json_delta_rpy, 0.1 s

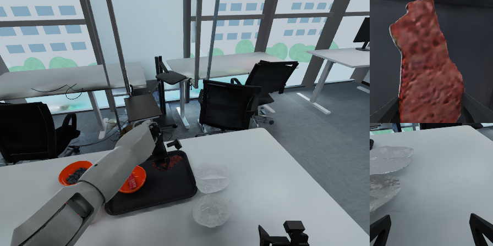R 441 -235 139, 92 1 -38, 0 -100 -3, 89. L 752 161 112, 6 -18 -98, -95 -31 0, 60. Base. Camera 154 58 775, 81 0 -58, 0 -100 0

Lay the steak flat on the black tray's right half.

{"left": {"position": {"x": 1.2, "y": -2.5, "z": -19.0}, "rotation": {"roll": 0.4, "pitch": 0.1, "yaw": 0.3}, "grip": 0.59}, "base": {"forward": 0.0, "left": 0.0, "turn_left": -0.1}}
